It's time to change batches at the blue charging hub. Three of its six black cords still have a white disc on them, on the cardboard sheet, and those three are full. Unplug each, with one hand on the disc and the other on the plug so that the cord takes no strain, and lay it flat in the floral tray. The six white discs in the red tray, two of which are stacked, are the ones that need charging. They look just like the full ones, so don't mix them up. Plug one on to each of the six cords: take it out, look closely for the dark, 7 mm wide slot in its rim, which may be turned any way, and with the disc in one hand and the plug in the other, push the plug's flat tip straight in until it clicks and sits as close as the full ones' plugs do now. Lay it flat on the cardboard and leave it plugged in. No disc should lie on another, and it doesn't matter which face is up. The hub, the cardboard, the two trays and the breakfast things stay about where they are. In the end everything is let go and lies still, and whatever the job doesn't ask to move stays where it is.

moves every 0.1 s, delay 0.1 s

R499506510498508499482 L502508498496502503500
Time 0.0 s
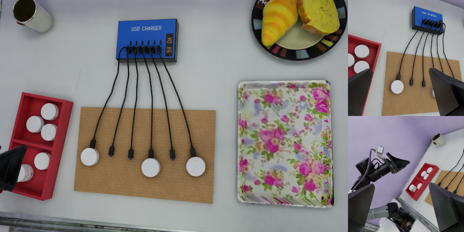C577 R477580216438486577547572551088 L390614253515538591594466499089

R499511519496515498482 L504516495491504505500
R479528522493516492487 L508527495484507509500
R462542525491516486500 L511532494479510512500
R447553523492514481500 L515532495475513514500
R442558521492512479500 L518532496473515515500
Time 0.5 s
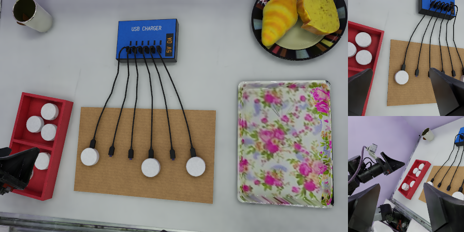C577 R465593221444503583561569539071 L392625252515557581597475500089

R444556520495512478500 L519533497472516515500
R447552518497511479500 L519532496472517515500
R448546518499510479500 L519531497472517514500
R447538518502510481500 L519531498472517513500
R446533519505510481500 L519529502475515511500
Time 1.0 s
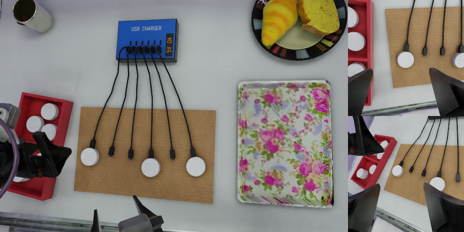C577 R442625228460533586589538527071 L400641253514586550599491489089

R446533519507509479500 L519528505478514510500
R444536519509507478500 L518525508485511507500
R443537519510506477500 L516524511491509505500
R445534520509504483500 L511521509496506502500
R446530522508503489500 L508519510500504500500
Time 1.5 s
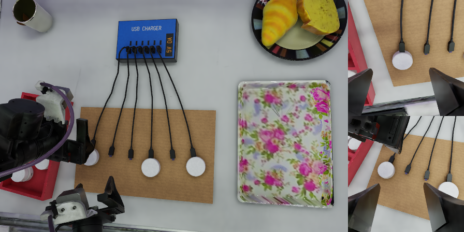C577 R419647235477540589597507523071 L406655255508596528598498480089

R456525523506502496500 L507517509503503499500
R462521526505502501500 L504519505502503500500
R475515523504503502500 L500519498499503501500
R485510522503504502500 L499516496498503502500
R491500516503503502500 L500510497499503501500
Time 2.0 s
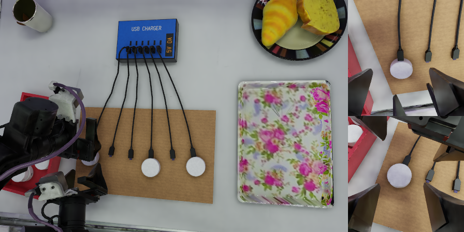C577 R406663241480540589597499523071 L407661256508596528598498479089

R494492511503502503500 L500506499
R495487508503502503500 L501504500
R495487507503502503500 L501503500
R496488507502502502500 L501503500
R497488507502502502500 L501503499
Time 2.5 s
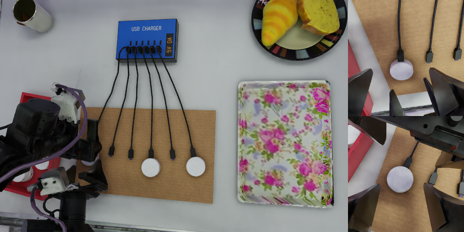C577 R405663242480539590597500522071 L407661256509596528598498479089

R498490506502502502500 L500503499
R501495505 L500503499
R502497503 L501502499
R501498502
R500498501
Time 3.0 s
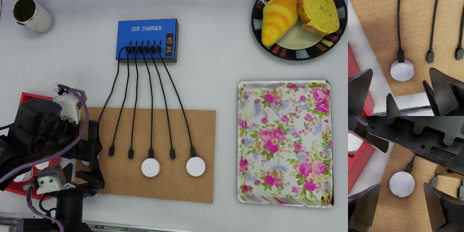C577 R405661244480538590598501521071 L407662256508596527597498477089

hold
hold
hold
hold
hold
R497502501500499500494 L499502501499498500460
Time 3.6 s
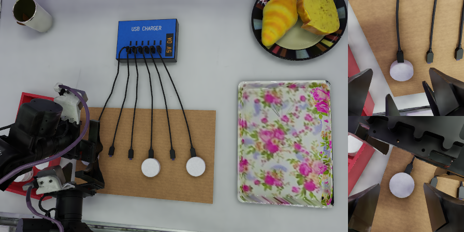C577 R405661244481537591598501521071 L407662256509596527597498476089

R494504502500498501494 L499506503499497500460
R493511505500497500500 L498513504498497501463
R493518506500496499500 L498518505497496502490
R494518504499496499500 L498514504497496501493
R495519502499496499500 L498513503497496501500
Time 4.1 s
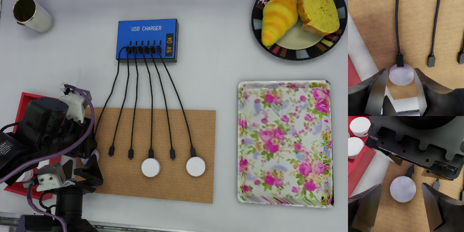C577 R404663247481536591598500521065 L407667256507597524597499476041

R495518500498496499500 L498509503498496501500
R496518500498497499500 L499509504498496501500
R498519499497497498500 L499507503499496500500
R499518499497497498500 L499505503499497500500
R498515498497497499500 L499503504500497500500
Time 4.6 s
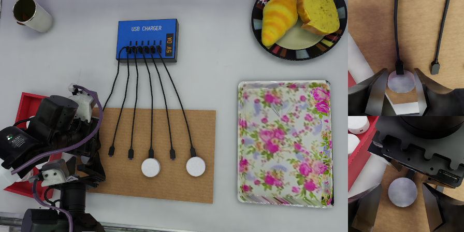C577 R403667248481536591598499521065 L407671256505598521597500477040

R498515498498497499500 L498505503499497500500
R499516498497497498500 L498505502499497500500
R500516498497497498500 L498505501498497500500
R501514497497497498500 L497502501499497500500
R500511497497498498500 L497501501499497500500
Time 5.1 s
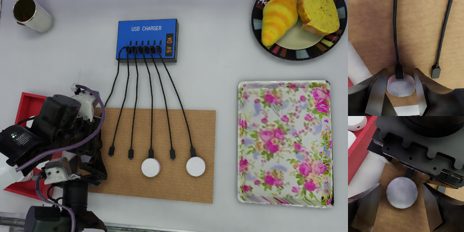C577 R403669248481536591598499521065 L407673256504598520597500477040

R500510497498498499500 L497500501499497500500
R500510497498498499500 L497499501499497500500
R500510497498498499500 L497499501499497501500
R500509497498498499500 L497499501500497501500
R500509497498498499500 L497499501500497500500
R501507497498498499500 L497498501
R501505498 L498498501
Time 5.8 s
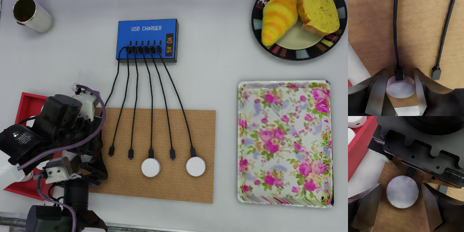C577 R403670248480537591597499522065 L407674256504598519598500478040

R502504498 L499498500
R502503499 L500498499
R502502499 L501498499
L500498499
L500498499
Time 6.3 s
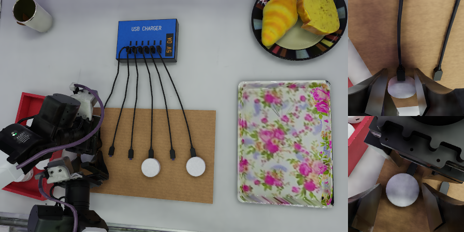C577 R403672247479538590597499523065 L406674256504598519598500479040

L501498500
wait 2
L501498501
R500499500500500500471 L501498501500500500460
R500499500500500500471 L501498501500500500460
R500499500500500500480 L501498501500500500474
R500499500500500500488 L501498502501500500489
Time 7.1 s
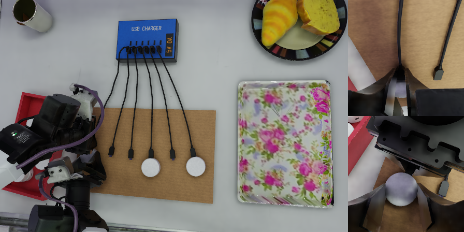C577 R403672247479538590597499523049 L406674256503598519598501479012

R500499500500500500488 L500498502501500500489
R500499500500500500488 L500498502501500500489
L500498502
L501498501
R500500498 L501499502
R499500496 L501498503
R499500495 L501498506500500500490
R499500494 L501498508
R499501494 L502499510
R498503492498498498490 L502501511
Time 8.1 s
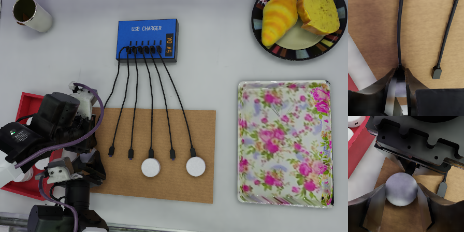C577 R403670248481536591598499521049 L406672257503598518598501479012

R498504492498498498490 L502502511
R498504491498497498490 L502502513
R497505490497497498490 L503502514
R497505490497497498490 L502502514503500499490
R497505490497497498490 L502502514504500499490
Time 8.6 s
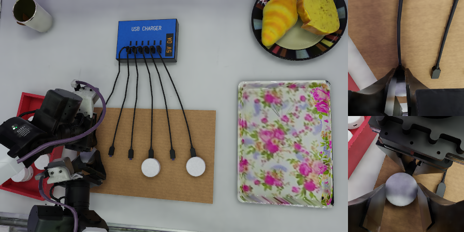C577 R404670248481536591598499520049 L407673257502599515598501479012

R496504491497497499490 L502501514504500499490
R496504491497497499490 L502501514504500499490
R497504491498497498490 L502501514505500499490
R497503491498497499490 L501501514505500499490
R496502492498497499490 L500500514505500499490
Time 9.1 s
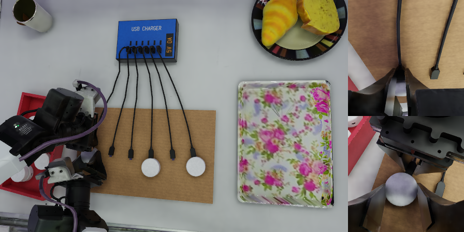C577 R404671248482537591598498520049 L407673257503599514598500479012

R496502493499497499490 L500499514505500499490
R496501493 L501499514505500499490
R497501494 L501498514506500499490
R497501494 L501498514506500500490
R498500496 L501498511505500500490
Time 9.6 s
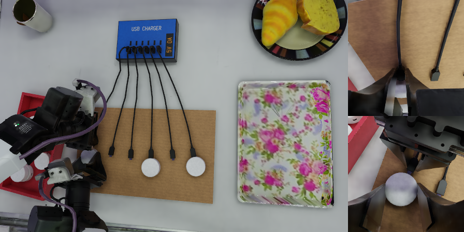C577 R402672245478539590597498524049 L408672263505597522598499481012

R503499507 L499504488496501502490
R507499514501504501490 L498509475491502502490
R507499514501504501490 L496509473490502502490
R506498511501503501490 L496509473490501502490
R506498511501503500490 L496508475490501502490
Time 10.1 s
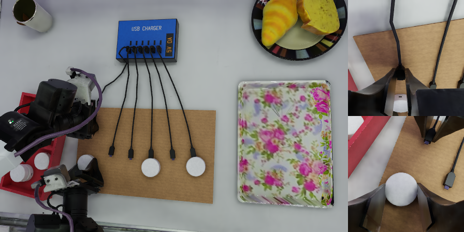C577 R401672243477539589597498526049 L408672266505596526598500481012

R505499509 L498505480492501502490
R505499507 L499502487495501501490
R504499504 L499501493
R503499502 L500500496
R502499501 L500499500
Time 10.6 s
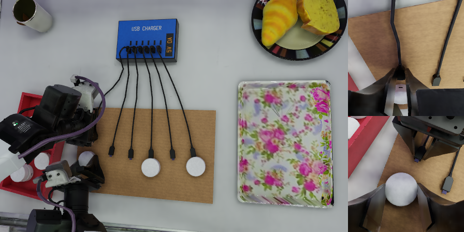C577 R402672245477539589597499525049 L407673261503598519598501480012

R502499500
L500499502
L501499502
L501499502
L500499502
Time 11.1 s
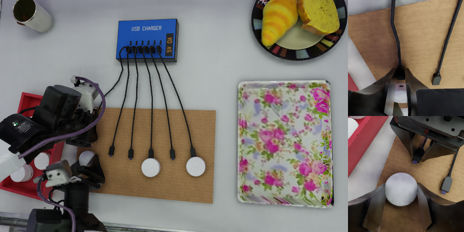C577 R402672245478539590597498524049 L407673260503598518598501479012

L500499502
L500499502
L500499502
L500499502
L501499502
R503495497500501499490 L501499502
R508490494499503497490 L501499502
R518479494499507498490 L501499502
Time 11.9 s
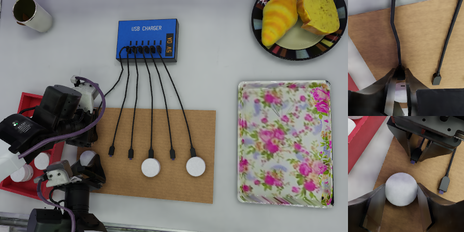C577 R404672246480539590597497523049 L407673260503598518598501479012

R526469494499510499490 L501499502
R538464501501515502490 L501499502
R548460508502519506490 L501499502
R561466513503524507490 L501500502
R570474517503527507490 L501500502
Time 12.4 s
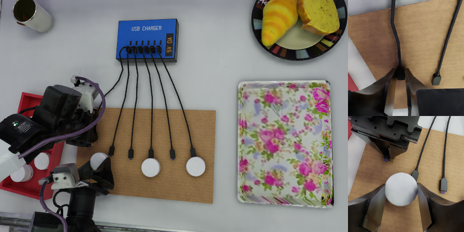C577 R418664245496540591599493508049 L407673261503598519598501480012

R580482522503529506490 L500501501
R585486522503530505490
R585487521504530505490
R583486521504530505490
R581487521505529505490
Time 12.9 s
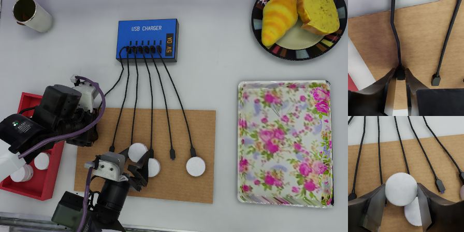C577 R449661252528540587596494472049 L407673261503598519598501480012

R581488521504529504490
R580488522504528503490
R579488522505527503490
R579489522505527502490
R579489522505526501490
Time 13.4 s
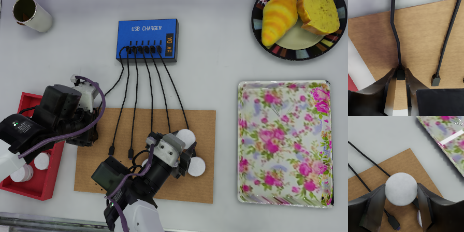C577 R481661259557540572580495440049 L407673261503598520598501480012

R577489524505526501490
R578490524504526501490
R575491524505525501490
R571494523506524501490
R562500523506521501490
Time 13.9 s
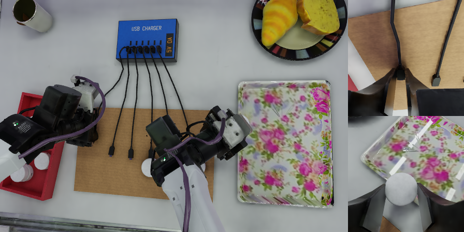C577 R514660266579540547552496415049 L407673261503598519598501480012

R554506524507519501490
R542515522506515500490
R533523521505512500490
R518523517503507499490
R508521513503503499490
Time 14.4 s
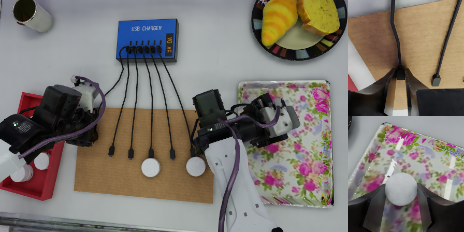C577 R532668269587539529533498405049 L407673261503598519598501480012

R502513510502501499490
R500507507501500499490
R501503504
R501502503
R501502503
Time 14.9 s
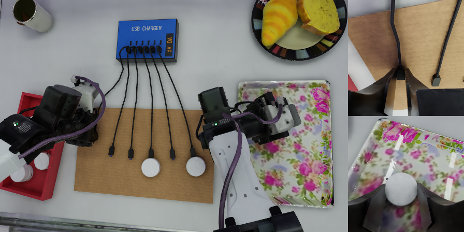C577 R533671270587539529532499405049 L407673261503598519598501480012

R501502503
R501502503
R501502503
R501502503
R501500504
R501497504
R500497504
R500497503
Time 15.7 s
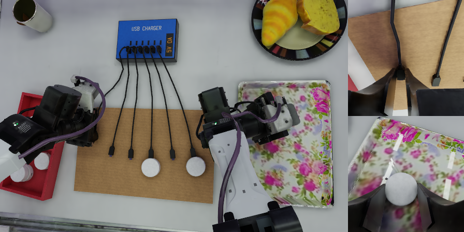C577 R533672270588538529532497405049 L407673261503598519598501480012

R500498502
hold
hold
hold
R500498500501500500528 L500500499500500500532
R500497500501500500528 L500499499500500500532
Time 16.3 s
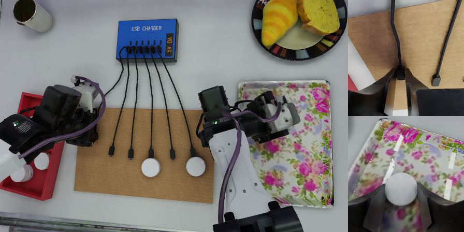C577 R533672271588538529532498405052 L407673261503598519598501480014

R500495499501500500523 L500496499500500500528
R500492498 L500494499
R499483498502499501500 L500487497501498499500
R497474498503499501500 L500480495502497499500
R491466493505496502500 L508473492503493498500
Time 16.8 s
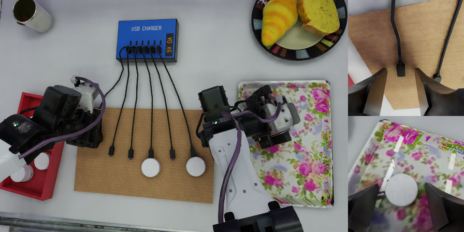C577 R533670271588537529532499405075 L407672260503598519598501480043

R484461487506494502500 L517469489503489498500
R471465475505488502500 L539473485501486499500
R459474463502483501500 L557477484500483500500
R448486453499478500500 L572483487501483500500
R444492449499476500500 L577493487500483500500
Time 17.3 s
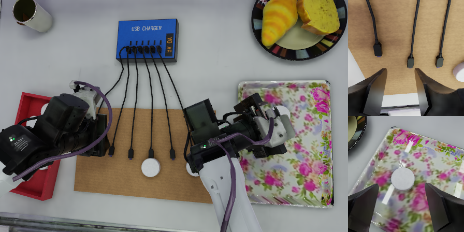C577 R522658265582536545546505412075 L423661255506597523599497490043

R440496448499474500500 L570508486498486501500
R438498448500473500500 L564513488499489502500
R434499451500472501500 L546512494500493502500
R432500454500471500500 L531509500501496502500
R429500458500469500500 L513506503502497502500
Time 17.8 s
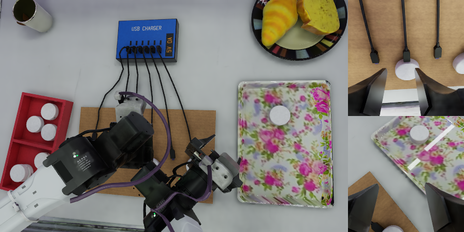C577 R492657249557536574578505437075 L448665247506598521600495495043

R426500461500467500500 L503503506502498503500
R422500464500466501500 L500502506502498503500
R418500467500466501500 L499502507502499503500
R426502473501469501500 L500502506501499502500
R431504477501472503500 L503502505
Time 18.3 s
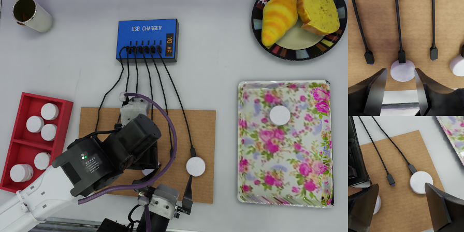C577 R462656237521535591597505476075 L448665248504597522600497496042

R445509484500477502500 L502502504
R455513487499480501500 L501502503
R470518497497485500500 L500501502
R479521504496488500500
R493522507496493499500
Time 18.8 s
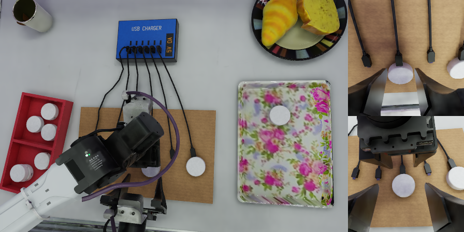C577 R447658235502532595600506496075 L449666249504597522600496497042

R503522508495497498500 L498500500
R504518504495498498500
R501514499495497499500
R499512495496496500500
R498511494496496501500
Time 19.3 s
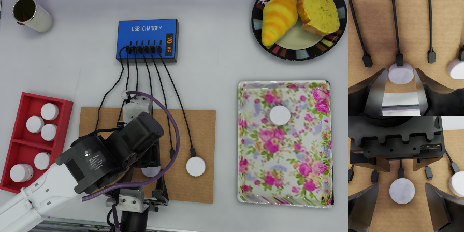C577 R449660239504533594600504495075 L449666249504597522600497497042

R498511494496496501500
R499511494495496500500
R499509495496497500500
R498506496497497500500
R498503498
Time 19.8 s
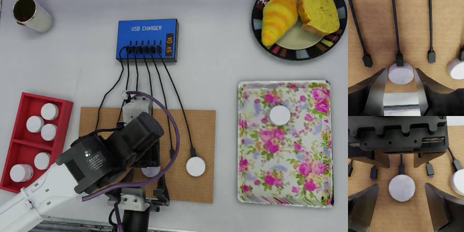C577 R449663238501536593600504497075 L449666249504597522600497497042

R499501499
hold
hold
hold
hold
R497500502501500501490 L499502501500499501500
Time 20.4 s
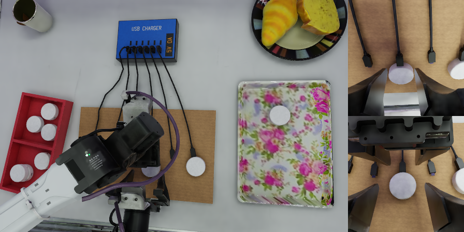C577 R448664238500537593600504498075 L449666249504597522600497497042

R494502503501498501490 L498505503500498501500
R494508505500498500493 L498510504499498502500
R496514506500498498500 L498514504499498502500
R498515507499499497500 L499516503498498502500
R500514506499500497500 L500514503
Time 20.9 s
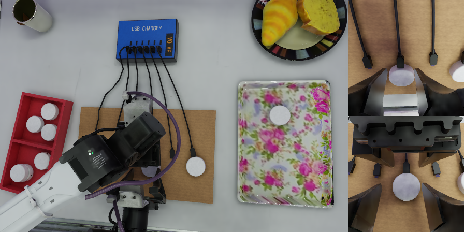C577 R447666239499537593600503501065 L448668249501598521600499498042

R500510505 L500511504
R501509504500500498500 L500510504500499501500
R501509504 L501511505
R503510504499501498500 L500512504
R504510503499501497500 L500511504499499501500
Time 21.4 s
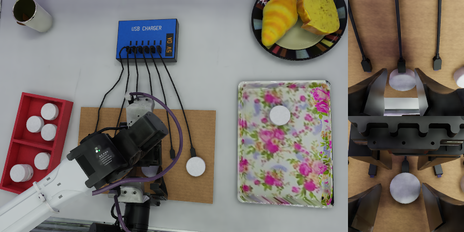C577 R447670240499537593600500501065 L448671249499598520600501498042

R503508503 L501508504
R502505502 L501506504
R502503502 L502504505
R501502502 L502502505
R501502502 L502502505
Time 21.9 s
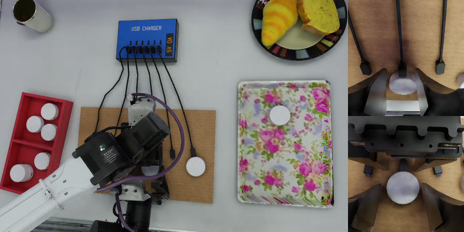C577 R448671240500538593600498501065 L448673248498598519600502499042

R501502502 L502502505
R501502502 L502502505
L502500504
L503499503
L503499502
L502499501
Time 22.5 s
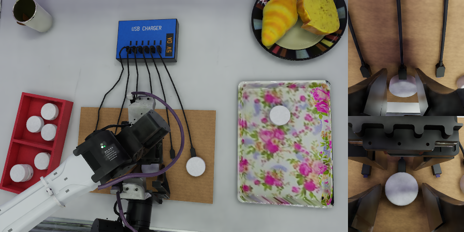C577 R448672240501538593600498500065 L448673250498598519600502499042

hold
hold
hold
R499499500500500501471 L500500499500500500460
R499499500500500500471 L500500499500500500460
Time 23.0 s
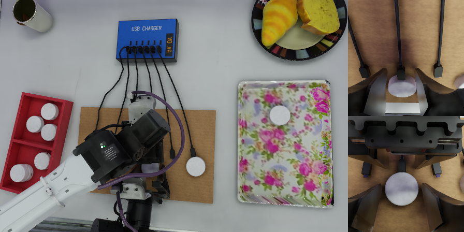C577 R448672240501538593600498500057 L448673250499598519600501499029

R499499500500500500479 L500500499500500500471
R499499500500500500488 L500500499500500500489
R499499500500500501488 L500500499500500500489
R499499500500500501488 L500500499500500500489
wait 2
R499499498 L499500501
R499499497 L498500502499501500490
R500500495 L498500506
R500500494 L498500509
R503501493500501499490 L499499512
R505501492499501498490 L499499515
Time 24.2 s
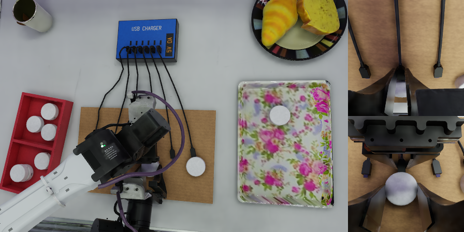C577 R448672240501538593600499500049 L448673250498598518600502500012

R509498488499501495490 L499498515
R513495484498501493490 L499498516503501500490
R521482482499503493490 L498498516504500500490
R528468481499505493490 L497498517505500500490
R543461491501510496490 L495499520506500501490
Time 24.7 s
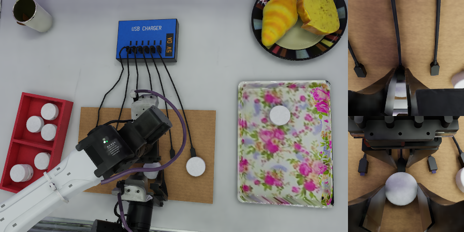C577 R451670237505541591600495497049 L450673250501599516600499500012

R553458505503516500490 L493502515505500502490
R566466518505522502490 L495503509503501502490
R578478525505526501490 L497503504502502502490
R587488526504527499490 L497503502500503502490
R589492525503526498490 L496504501500503502490
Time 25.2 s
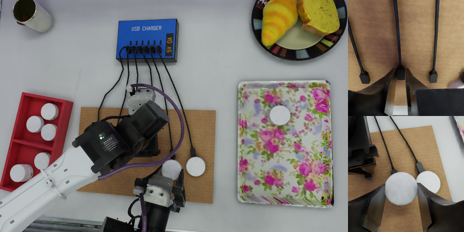C577 R472660242524541588597499474049 L449673254500598520600500502012

R587491527504525498490 L496503501500503502490
R584490528504524499490 L496503501500503502490
R582491529505523499490 L496503500
R580492530505522500490 L497503500
R573498528506521501490 L498503500
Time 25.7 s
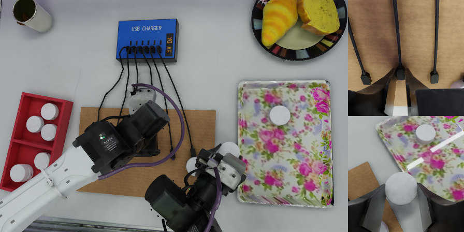C577 R508658252555539574580500440049 L449673254500598520600501499012

R566502527507519502490 L498502500
R551513520507515502490
R540524514505512501490
R523532505501506500490
R512532499499503499490
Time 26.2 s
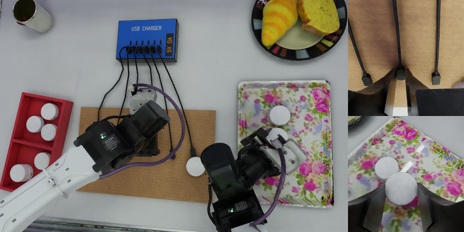C577 R531665257572537559563502422049 L448674254499598520600501499012

R505522496498500499490
R503515494497500499490
R502507495
R502504496
R502503496
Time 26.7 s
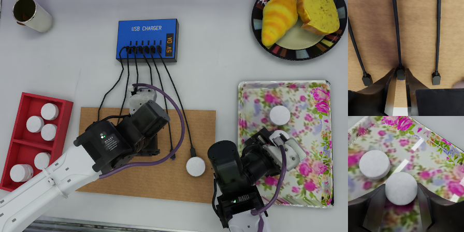C577 R531671256572538558563499422049 L448674254499598520600501499012

R502503496
R502503496
R502503496
R502502497
R502502497
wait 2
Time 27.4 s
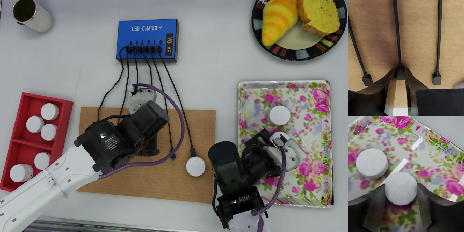C577 R532672255572539558563499422049 L448674254499598520600501499012

hold
hold
hold
R500499500500500499528 L500499499500500500532
R500498499500500499528 L500498499500500500532
R501496498500500499523 L500496499500500500528
